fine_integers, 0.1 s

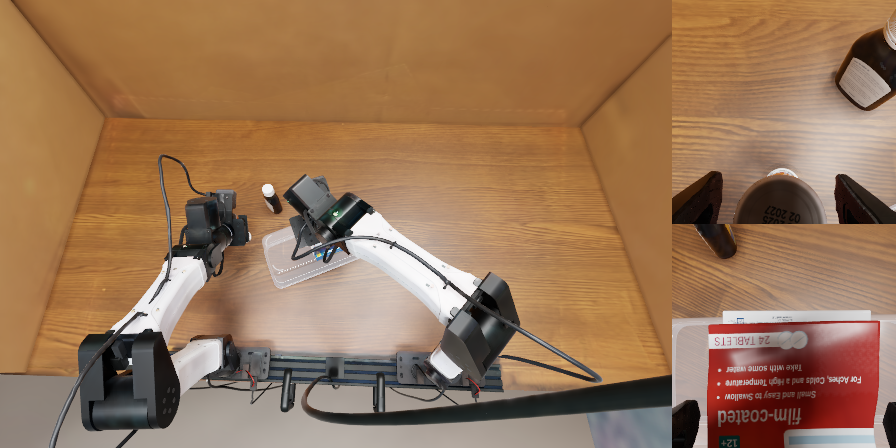R 298 32 188, 42 17 -89, 40 -92 1, 89. L 332 265 109, 65 3 -76, 4 -100 0, 54. Camera -8 -21 874, 41 3 -91, 3 -100 -2
29849,3241,18760,-29091,-6119,-7107,8860,33230,26462,10853,-29326,-522,-10781,5351

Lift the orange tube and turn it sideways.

29849,3241,18760,-29091,-6119,-7107,9020,33229,26458,10858,-29319,-532,-10786,4530
